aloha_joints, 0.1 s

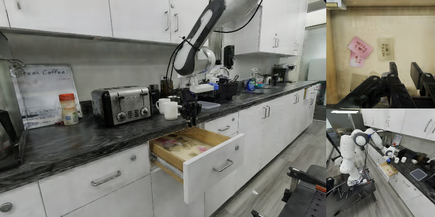R joints -14 24 9 -115 -6 132 -2, 571 -54 15, -12 0 -99, 2 100 0, 26. Camera 88 477 248, 78 -59 -21, -61 -79 -5
[-0.239, 0.427, 0.155, -2.001, -0.096, 2.308, -0.037, 0.29]

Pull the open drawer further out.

[-0.237, 0.486, 0.130, -2.132, -0.119, 2.428, -0.039, 0.30]
